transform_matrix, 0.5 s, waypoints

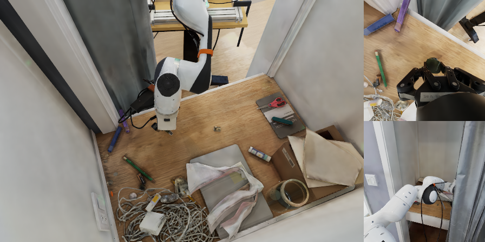R 738 -175 58, -10 -8 -99, -70 71 1, 47. Camera 1199 -128 993, -45 2 -89, 6 100 0
matrix: -0.705 -0.702 -0.102 0.738 -0.697 0.712 -0.083 -0.175 0.131 0.013 -0.991 0.058; gripper: 0.047

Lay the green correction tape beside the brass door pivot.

matrix: -0.984 -0.101 -0.145 0.722 -0.100 0.995 -0.012 -0.109 0.145 0.003 -0.989 0.066; gripper: 0.007
